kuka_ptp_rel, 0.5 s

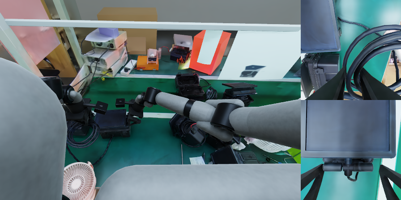R joints -34 -3 -57 -64 -13 33 -51, 503 158 123, -2 47 -88, 100 6 0, 84. L joints -53 81 -70 -116 -4 24 -57, 398 323 237, 0 0 -100, -100 1 0, 22. Torso joints 720. Base. Camera 64 59 713, 70 -1 -72, -1 -100 1

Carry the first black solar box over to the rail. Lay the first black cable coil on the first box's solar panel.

R: PTP_REL {A1 -7.55, A2 17.27, A3 -4.47, A4 -21.55, A5 6.10, A6 3.75, A7 -2.54}
R: GRIP(84.7)
L: PTP_REL {A1 0.10, A2 -3.63, A3 1.32, A4 2.03, A5 -0.23, A6 1.74, A7 -1.94}
L: GRIP(0.0)
SET_base({forward 0.0, left -0.1, turn_left 0.28})
